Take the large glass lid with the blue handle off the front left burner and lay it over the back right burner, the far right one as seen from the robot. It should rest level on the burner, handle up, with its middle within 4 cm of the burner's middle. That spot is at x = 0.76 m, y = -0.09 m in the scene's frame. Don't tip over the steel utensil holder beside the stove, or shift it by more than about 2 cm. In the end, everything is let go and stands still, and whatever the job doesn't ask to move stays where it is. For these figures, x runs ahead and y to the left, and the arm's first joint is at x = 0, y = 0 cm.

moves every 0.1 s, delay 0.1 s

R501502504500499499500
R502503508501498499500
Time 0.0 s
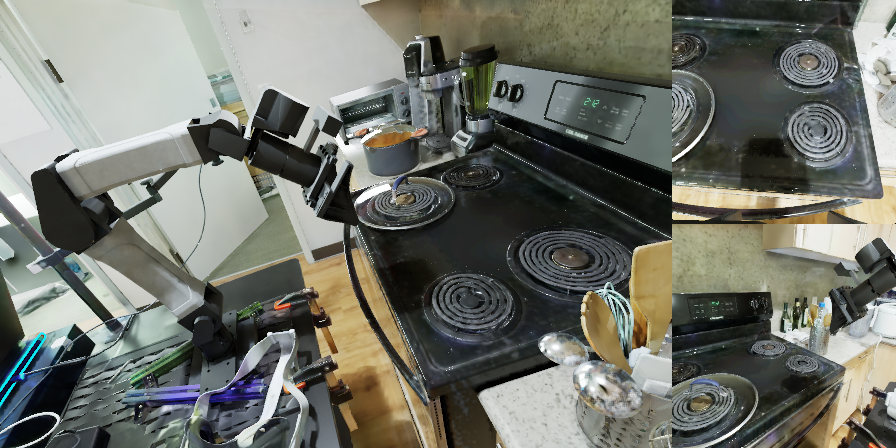C532 R485576380572568517524500403074

R504508521502495497500
R505514531503492496500
R508524547505488494491
R509532555506486494491
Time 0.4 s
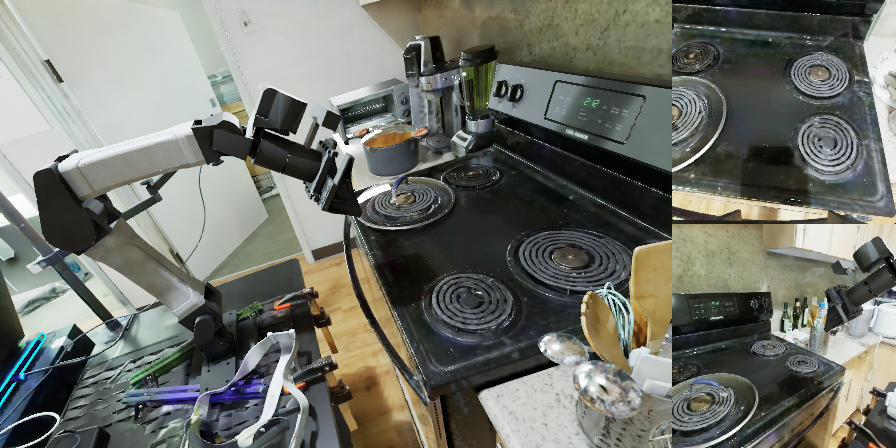C532 R487577388574563524531500405067

R513534564508485492493
R518535570509483491500
R521536574510482490493
R521537575510481490500
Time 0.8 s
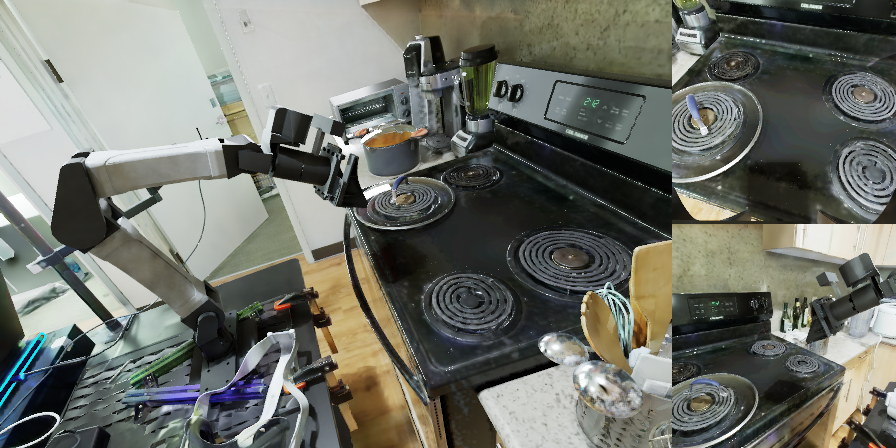C532 R490584405574555539546501411058

R520534576511481489492
R520532576511480488500
R519531574511480487500
R518531572510479487500
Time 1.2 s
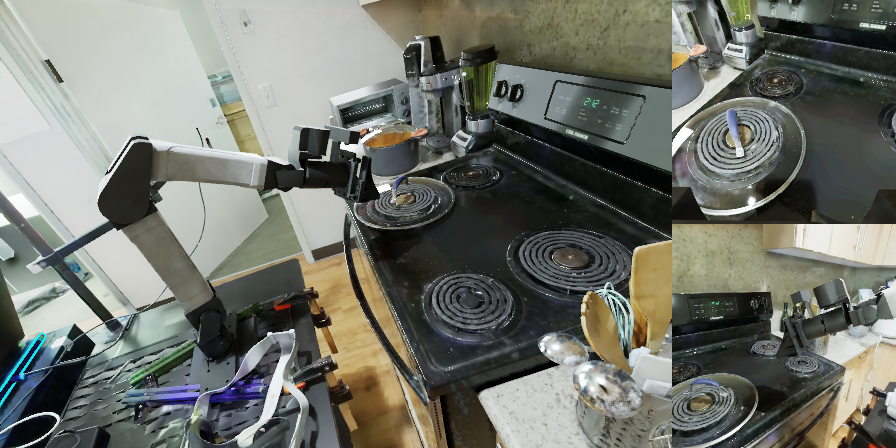C532 R497595428570543557561504421049

R517528566509480487500
R517521562509481487500
R518509553509484488500
R516503545508486488500
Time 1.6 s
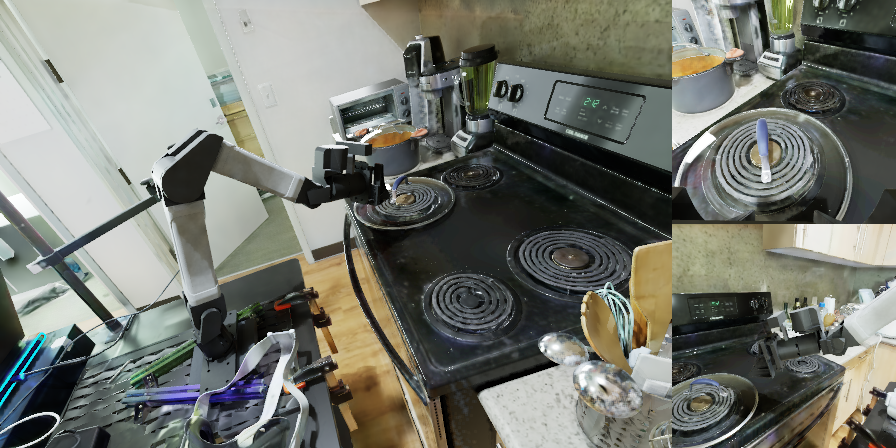C532 R504607449562531572575503434051

R511502532506489491500
R506507523503491494500
R500512514501493498500
R497515509499495500500
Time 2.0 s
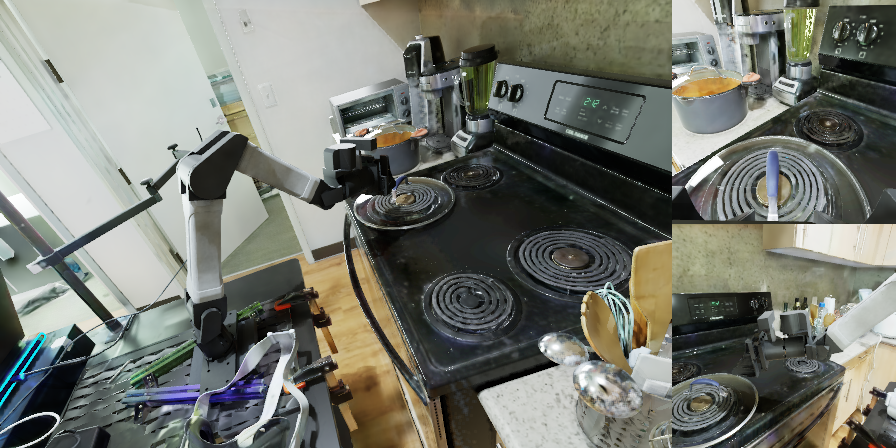C532 R509604456559521578580501440051

R496516506498496501500
R496517505498497501500
R496518505498497501500
R496518505498497502500
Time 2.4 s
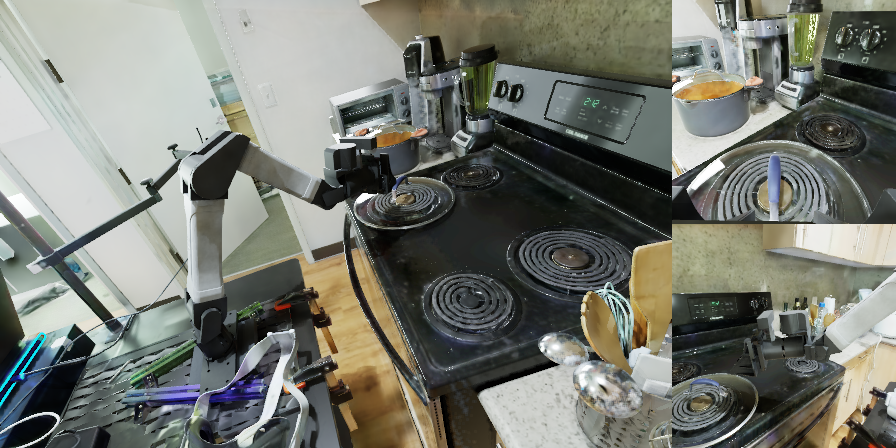C532 R509603457558519579580500440051

R496517503497497502500
R497511502498498502500
R498504501
hold
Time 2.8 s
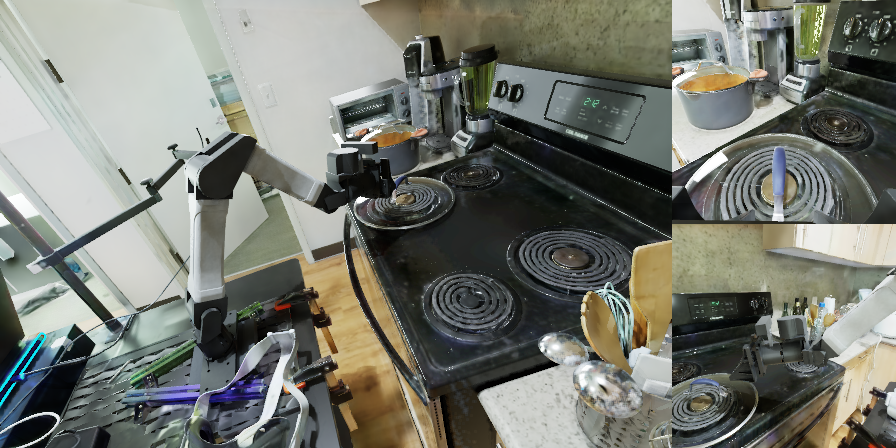C532 R508607458556522580582500442051

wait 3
R500502499
R500502499
R500502499
R500502499
R500502499
R500502499
R501505502
R503507505
R508513514
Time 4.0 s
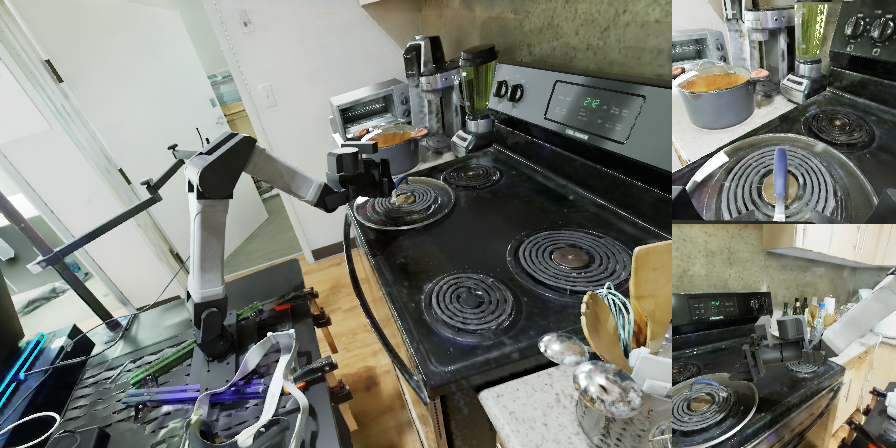C532 R508607458556522580582501443051

R511518522
R516519530500500500500
R517516530
R516510523
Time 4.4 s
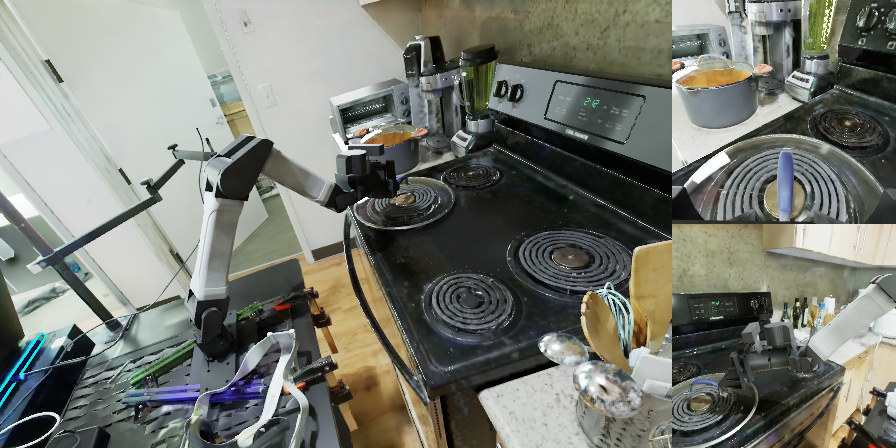C532 R512614468553522582584501446051

R515506517
R515506512
R514507511499503501500
R511509508499503501500
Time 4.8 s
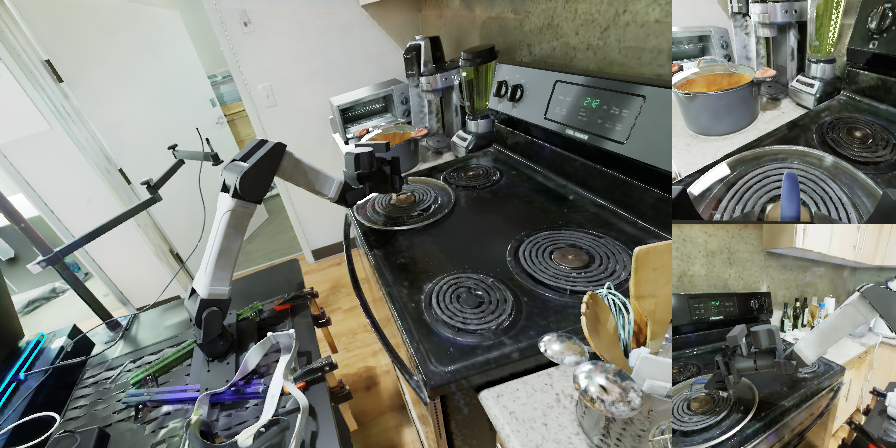C532 R516614474552520583584500446051

R508510506499503502500
R507510504499503502500
R507508504499503502500
R507507504499504501500
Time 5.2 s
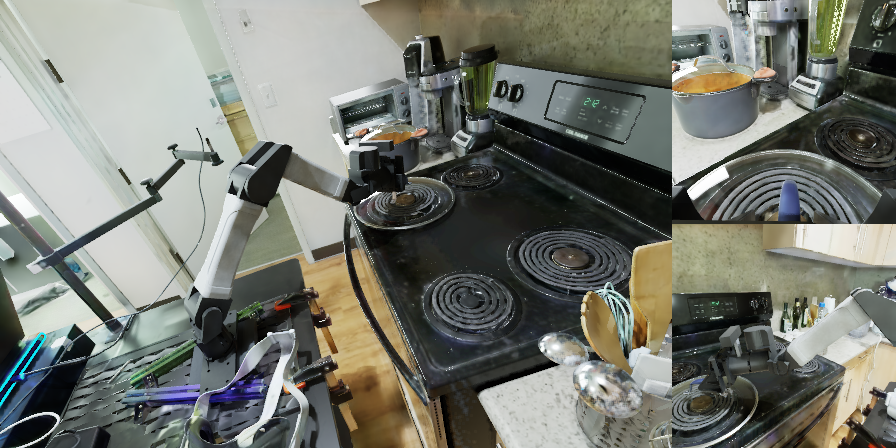C532 R518616477552521583585500447051

R507506504499504501500
R507507505499504501500
R506508502499503501500
R504507499499504502500
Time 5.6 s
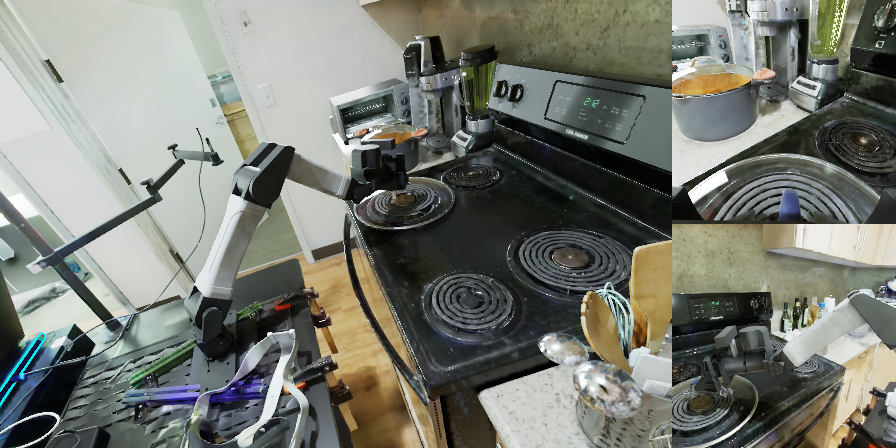C532 R520616480552521583585500447051

R503507497499504502500
R504506497499504501500
R504505497499504501500
R504504497499504501500
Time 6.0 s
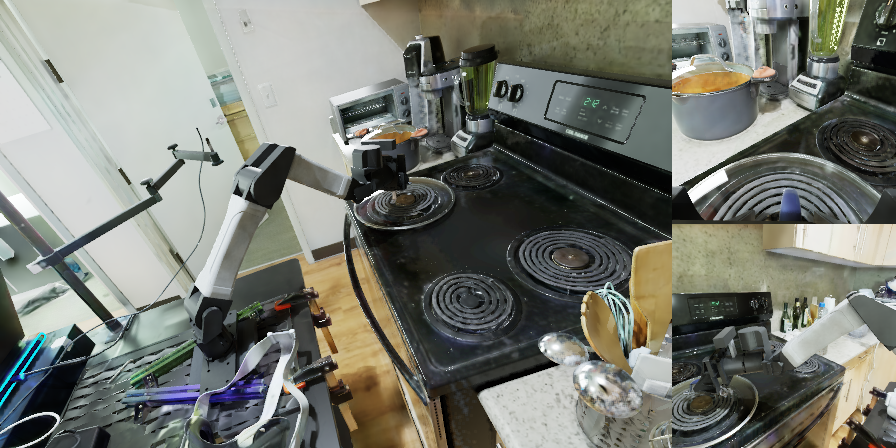C532 R520617479552521582584500446051

R503504498
R502503498
hold
hold
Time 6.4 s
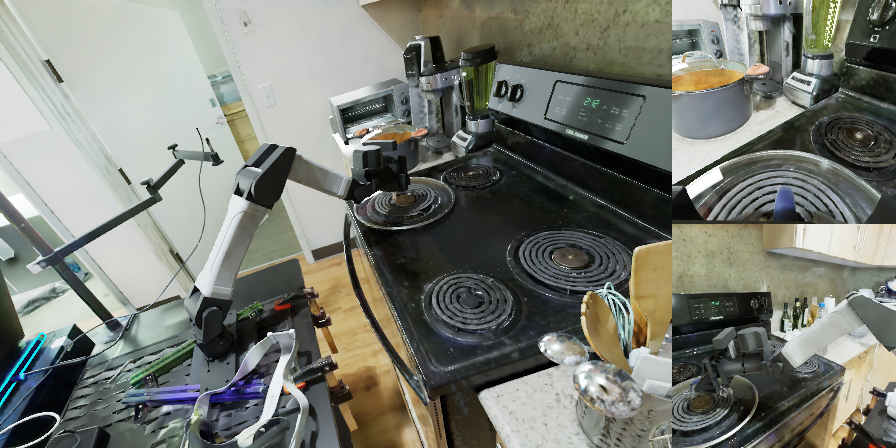C532 R521618479555523581583500444051

hold
hold
R499500501501499500460
R499500501501499500460
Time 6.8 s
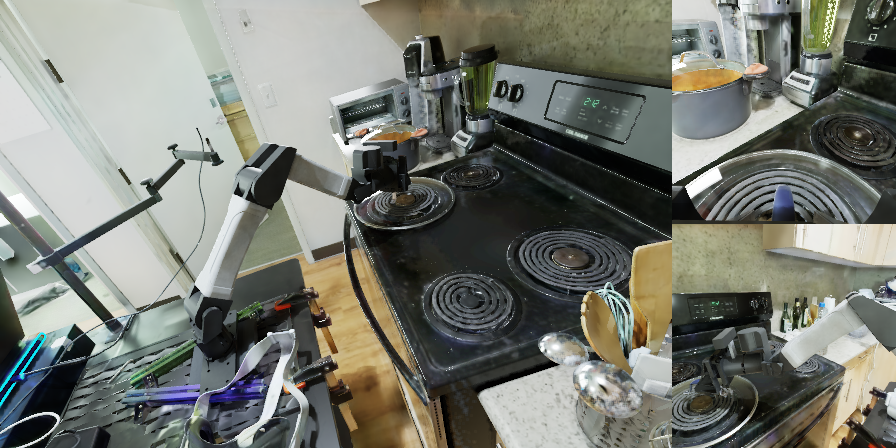C532 R521618479555523580583500444044

R499500501501499500464
R499500500500499500484
R500500500500499500485
R500500500500500500485
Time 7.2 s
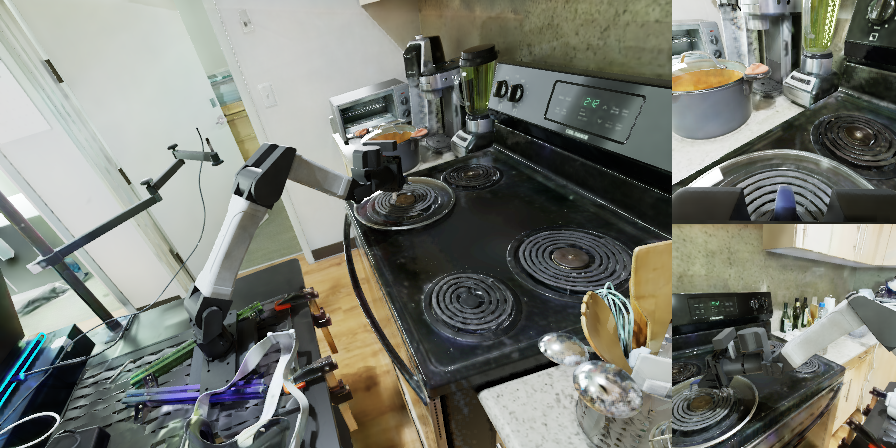C532 R520618479555523581583500444016

hold
R500480500
R500460500
R500461500
R500462499
R500462499503500497490
R500461499503500497490
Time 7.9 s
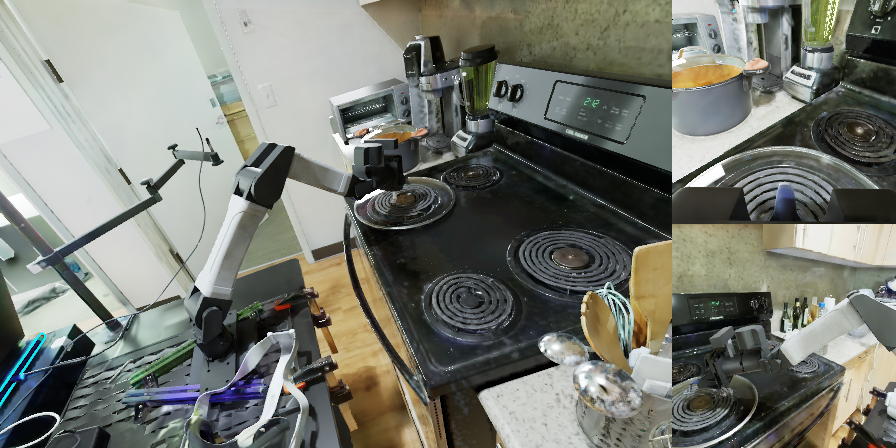C532 R520618479554526580583501444016

R500461499503500497490
R500461499503500497490
R501462500504500496490
R502462502505500494490
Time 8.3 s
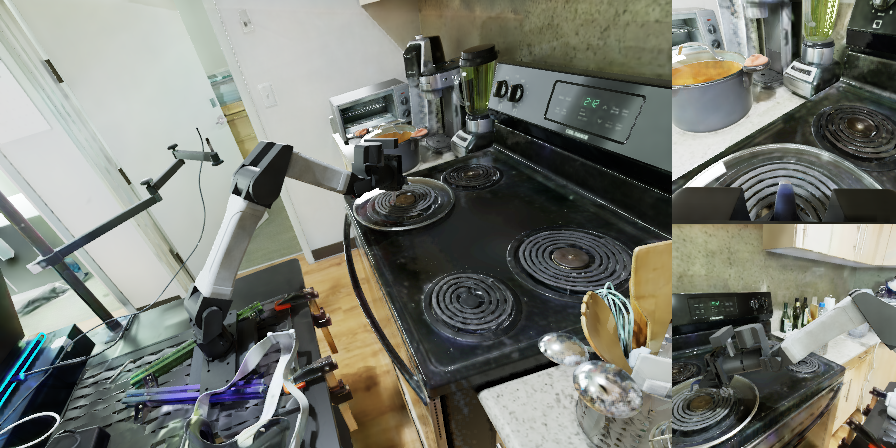C532 R519618478553530579583502444016

R504462504506500493490
R505463505507499492490
R506459505508500492490
R506455505507499492490
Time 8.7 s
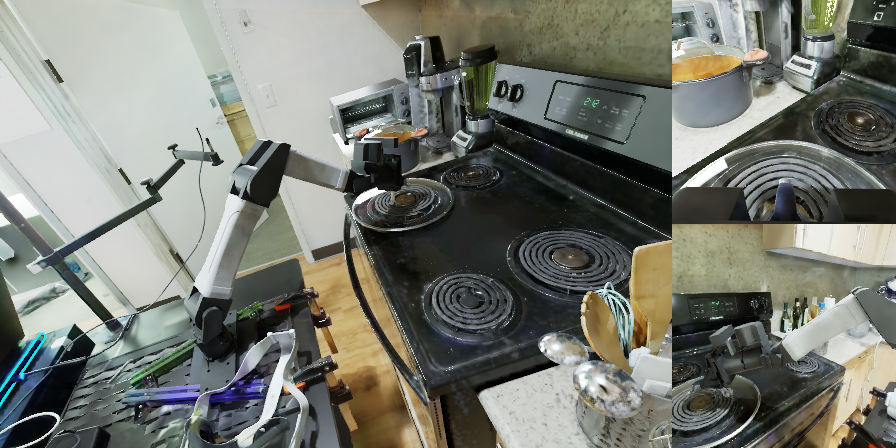C532 R519618477553532578582503443016

R509445501507500492490
R513435498508501491490
R522430490509504489490
R525432493510504487490
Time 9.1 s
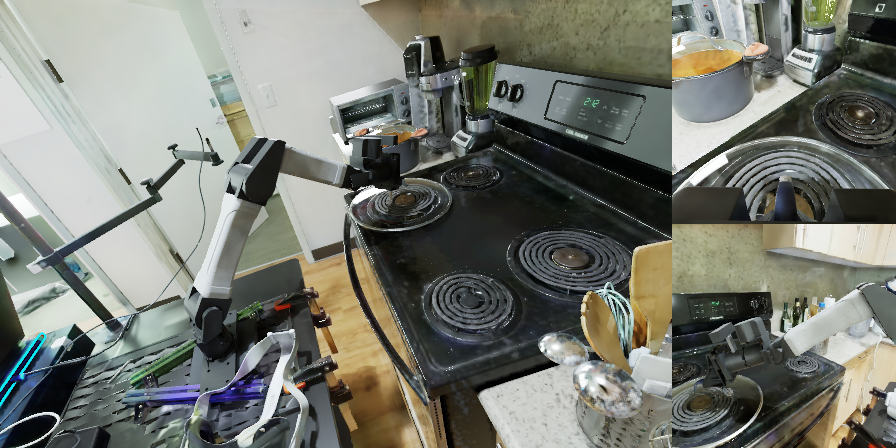C532 R516616475551538577582504443016

R535429485512507486490
R533434490512506485490
R535434487511508485490
R539437481511509485490
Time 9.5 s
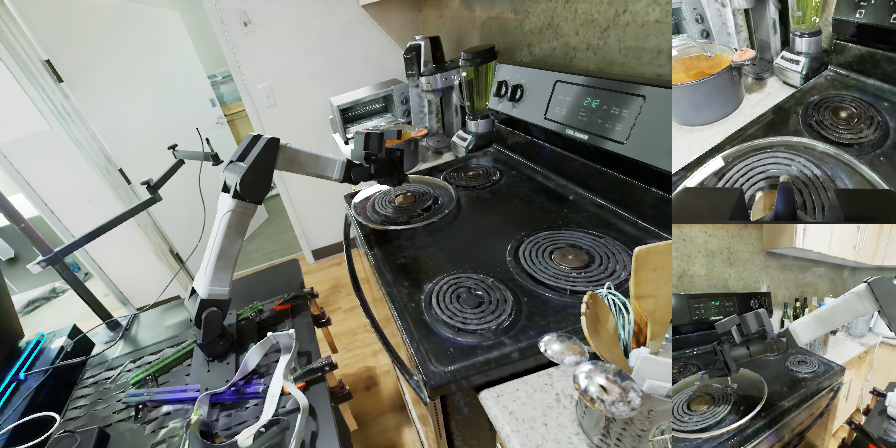C532 R521612469556538574579504439016

R542439475511511485490
R537440482511509485490
R540441478511510484490
R533443485511508484490
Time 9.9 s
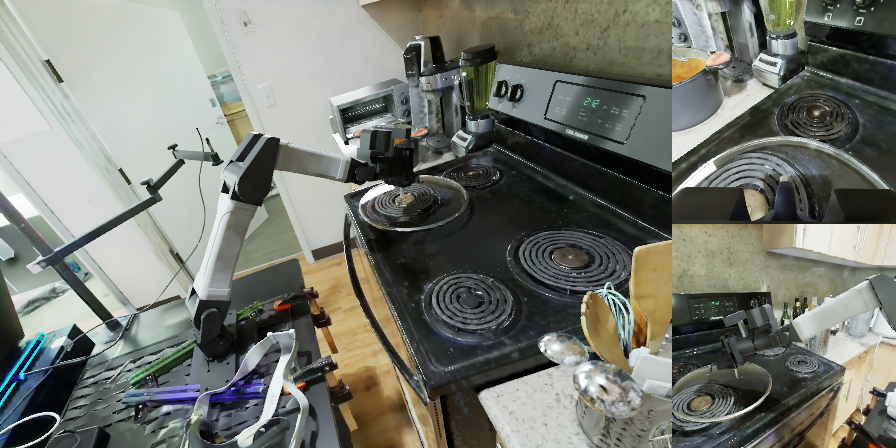C532 R528610461562538569574503432016

R535444482510509485490
R538446477510510484490
R543445471510511484490
R539446476510510484490
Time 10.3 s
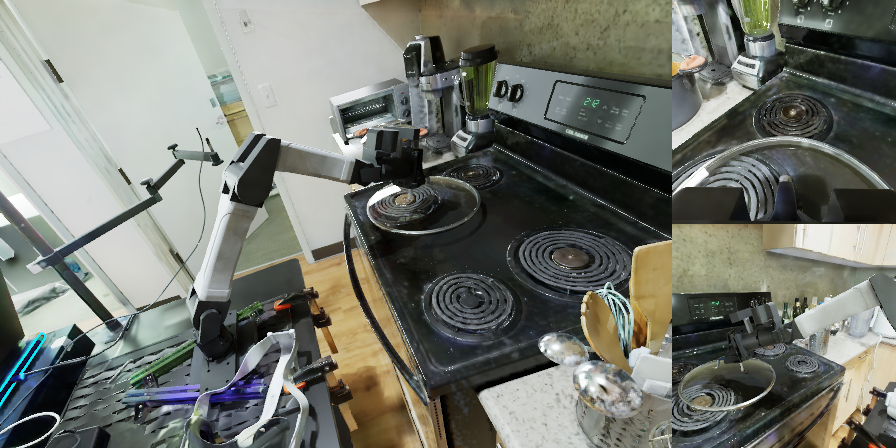C532 R532610456566538565570503428016

R542445472509511484490
R543445470509512483490
R545445468509512483490
R539444478509510483490
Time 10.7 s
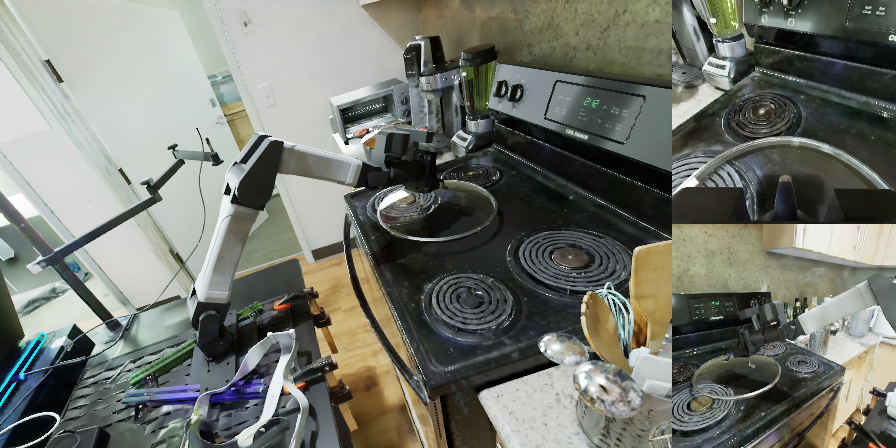C532 R539610445572538558562502422016

R542444476509511482490
R545444474508511482490
R549443470508512482490
R543444479508509482490
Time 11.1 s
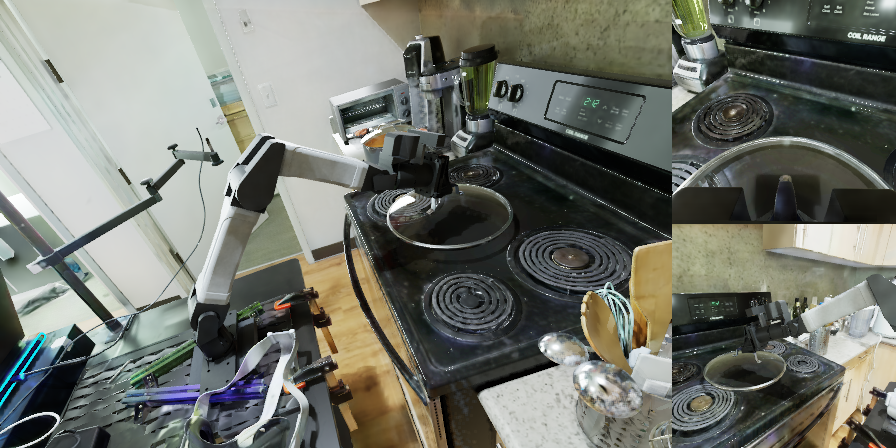C532 R544609436577538551555502416016

R539446486508508481490
R540452484507509482490
R543456479507510483490
R549456472507511483490
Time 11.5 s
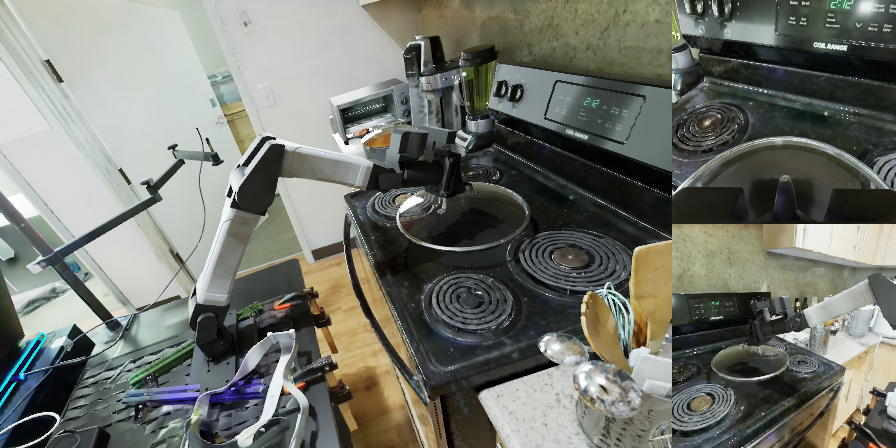C532 R550606429581537545548501412016

R547459475507510483490
R550466469505512483490
R551477465504513485490
R552484464503514487490
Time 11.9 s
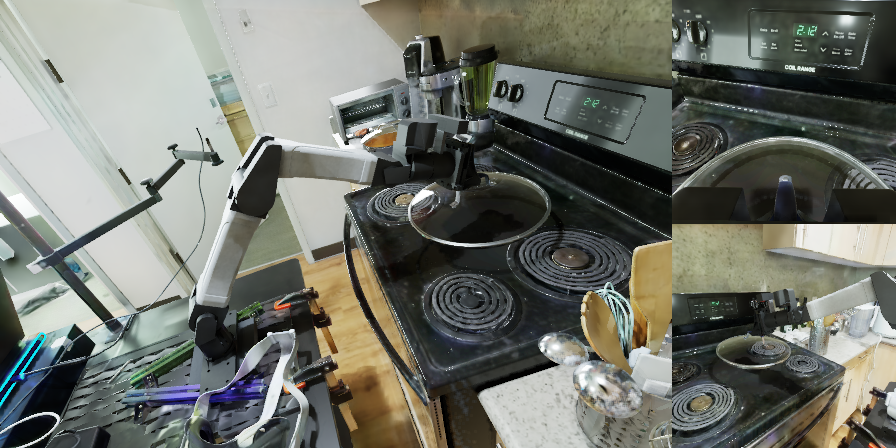C532 R557598421586531539541501409016

R543488473503511488490
R543487470503512489490
R544484468503512488490
R549480465503513487490
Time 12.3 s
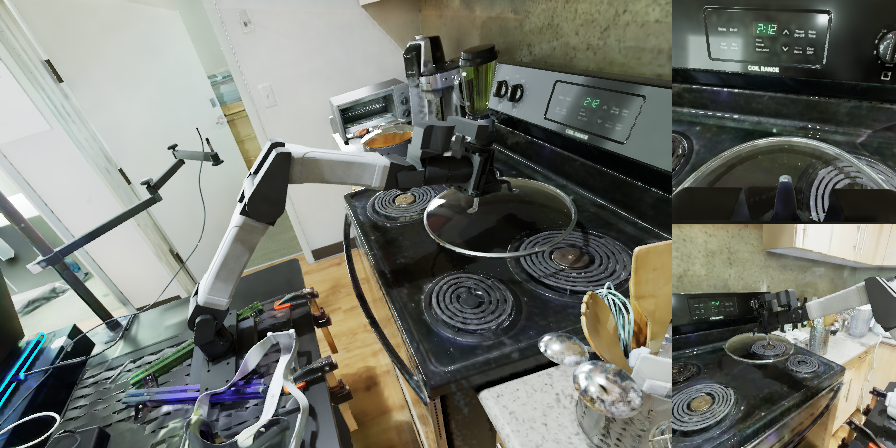C532 R565600411590533530532500405016

R543477471503511485490
R544478466503511485490
R545481464503512486490
R550484461503512486490
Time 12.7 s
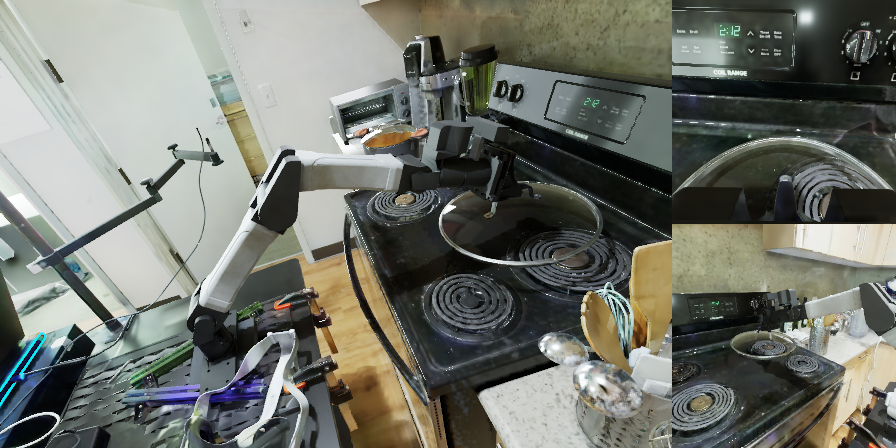C532 R572600403592532522524500403016

R542485468502510486490
R539495469502508487490
R538504471501505488490
R542510472502503488490
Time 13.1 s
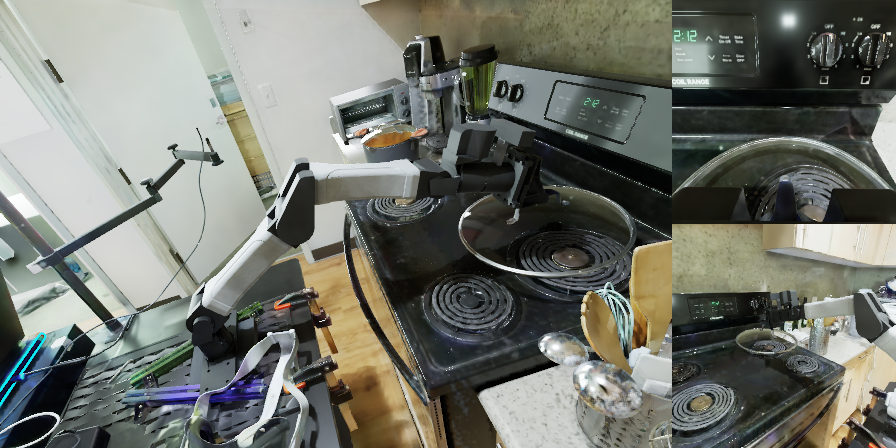C532 R581603393594530515515500401016

R534505480502502488490
R526508486501501488490
R520506493501500488490
R521502501501499486490
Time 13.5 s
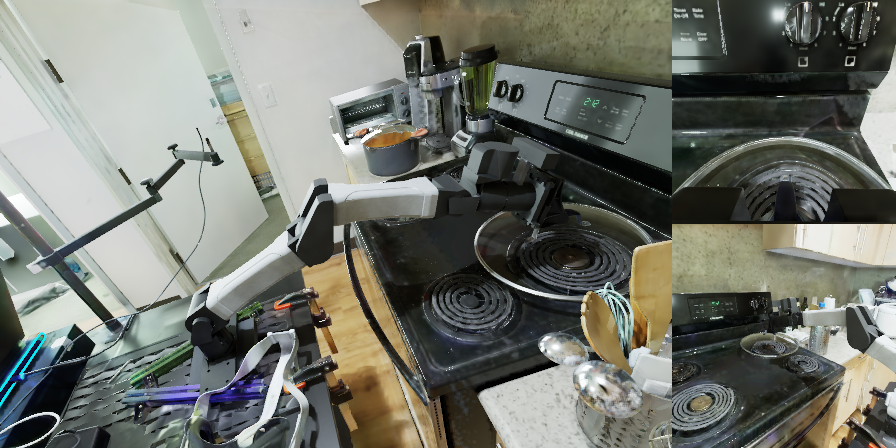C532 R585611387594533511512500401016

R522499504502499484490
R523495504502499483490
R524487504502499481490
R522489504502499482490
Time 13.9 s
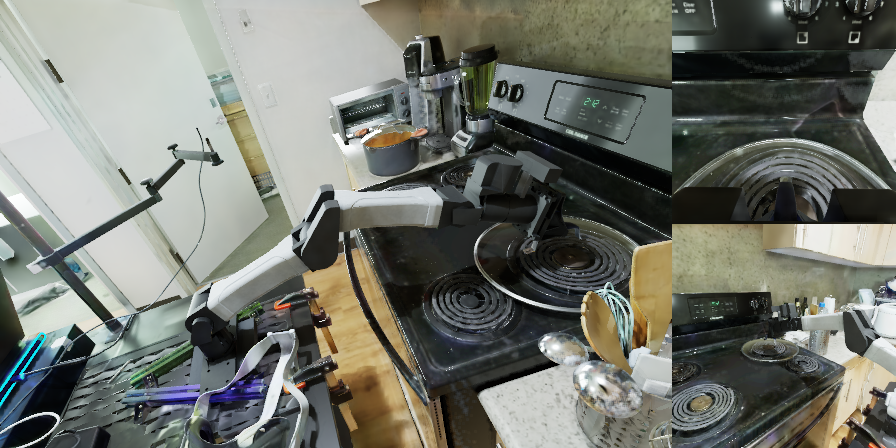C532 R586618387593535511512500401016

R521492503502499483490
R520495503502499484490
R520498503501498485490
R519501503501498485490
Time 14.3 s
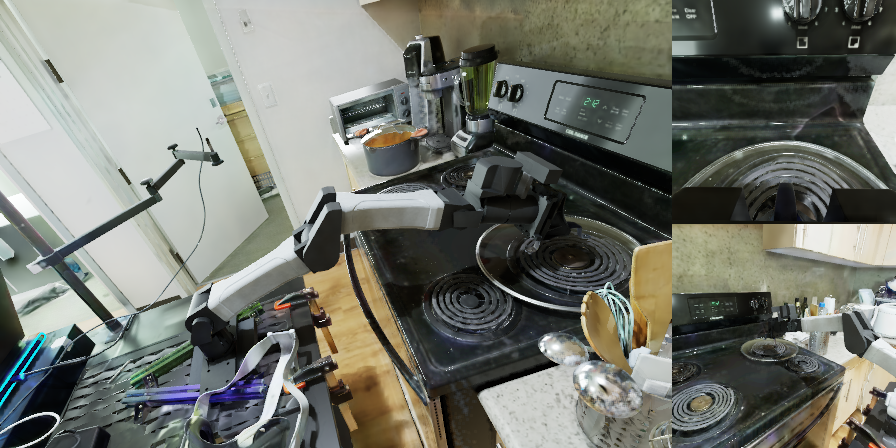C532 R587618387594532511512500401016

R518501503501499486490
R516501503501499487490
R515500502501499488490
R514500502501499488490
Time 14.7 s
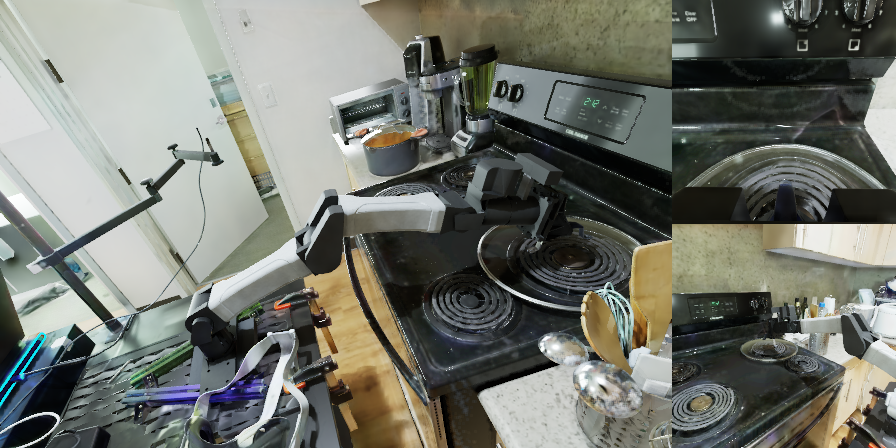C532 R588618387595530511512500401016

R514500502501499488490
R514500502501499488490
R513500502501499489490
R511500502501499491490
R507500501500499494490
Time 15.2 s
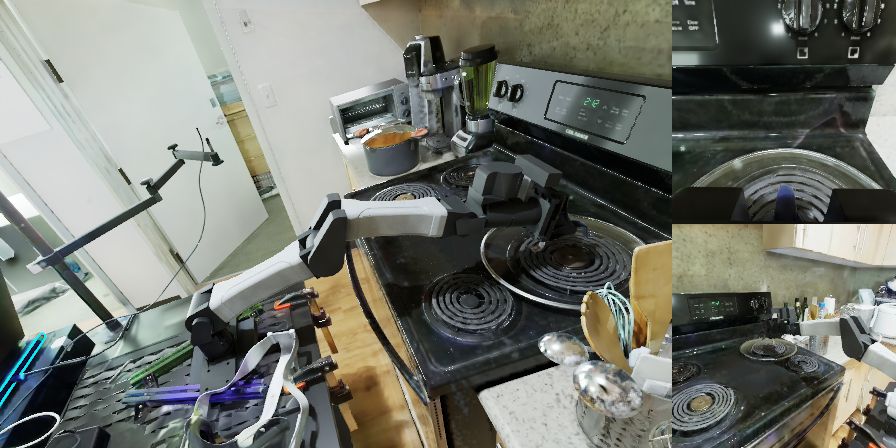C532 R590618387596524512512500401016

R504501500500499496490
hold
R501498499
R501498499
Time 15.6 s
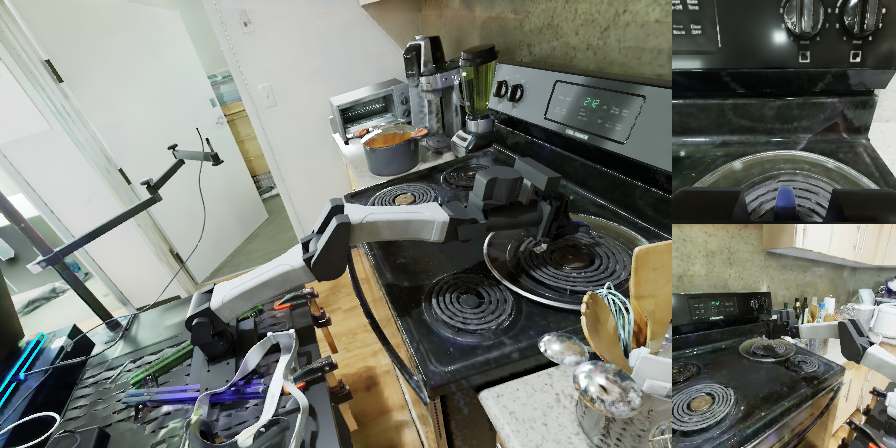C532 R592619388597521512513500401016

R501498499
R501498499
R500498498
R500498498
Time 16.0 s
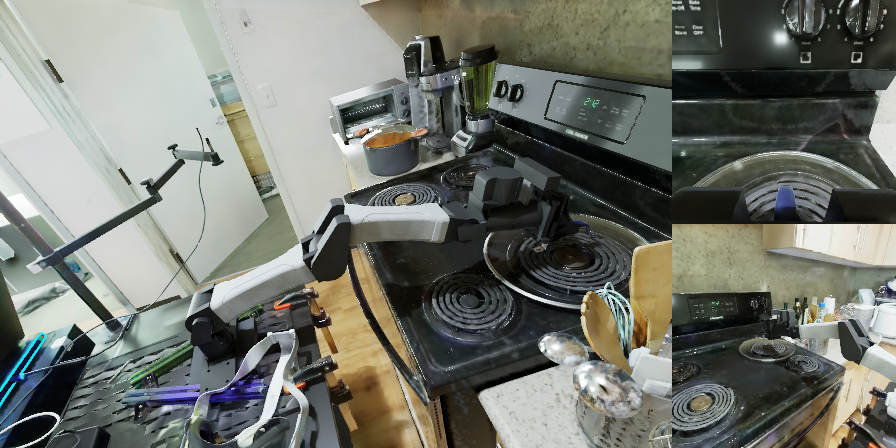C532 R592619388597520513513500401016

R500499499
R500499498
R500499498
R500499498500500500529
R500500499500500500529
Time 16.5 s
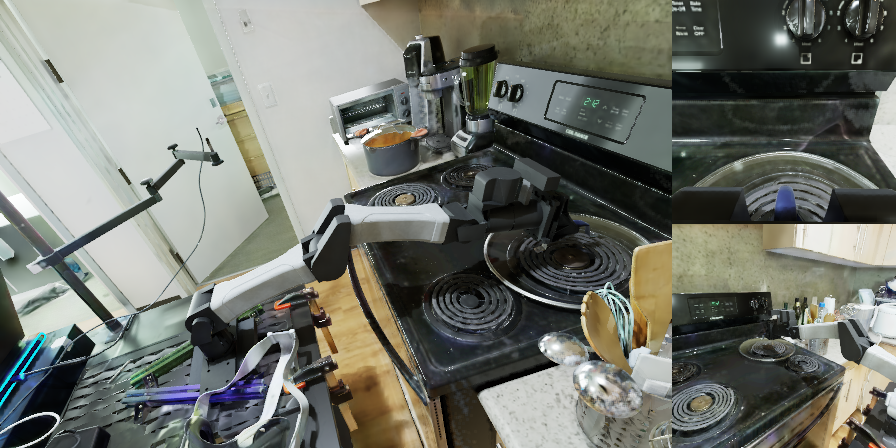C532 R592618388597520513513500401017

R498497498500500501532
R490512499499500509511
R477517497498500514500
R467519496498500516500
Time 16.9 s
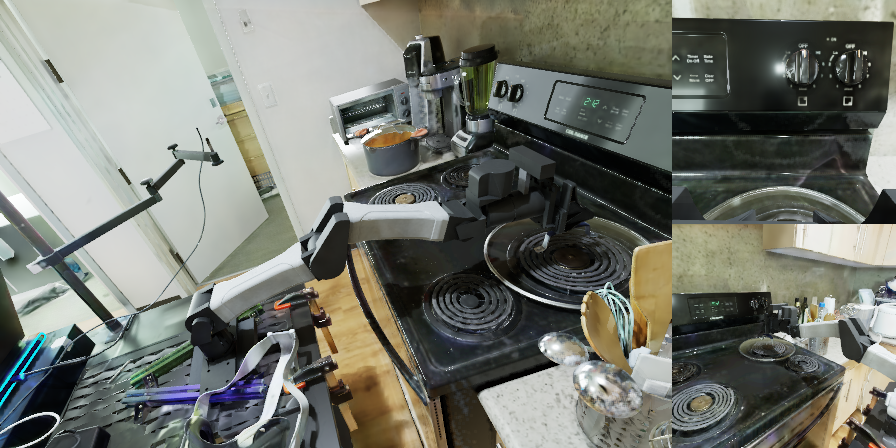C532 R594607388599505513513499401050

R455516494498500517500
R448507493499500514500
R444505493499500514500
R444504493499500513500
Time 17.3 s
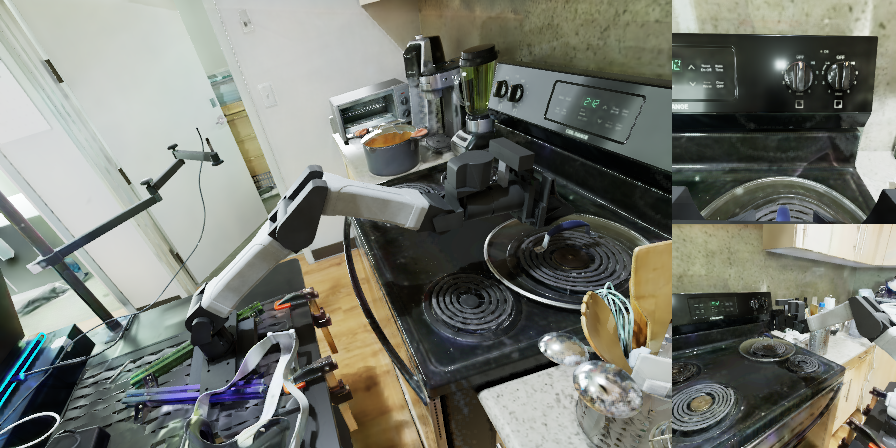C532 R580599386599507513513499401050

R451509495499500514500
R456517496498500516500
R467529497498500518500
R473540498498500520500
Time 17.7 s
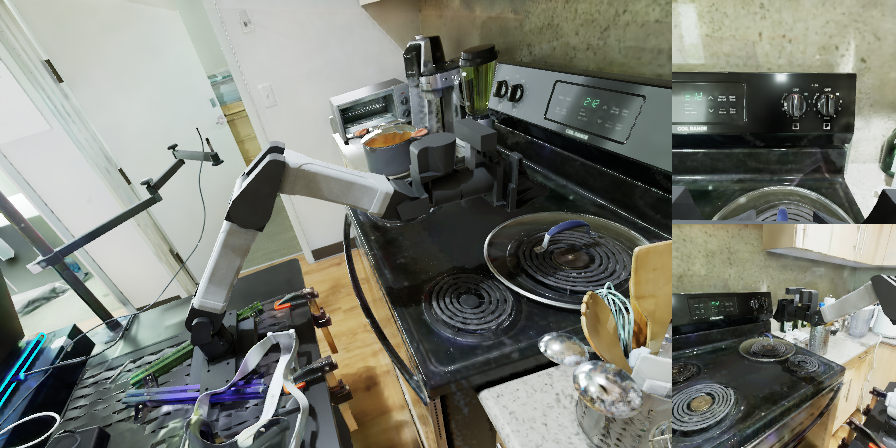C532 R570584384599501513513499401050

R480551499498500521500
R483559500498500522500
R485561500498500522500
R486559500498500522500
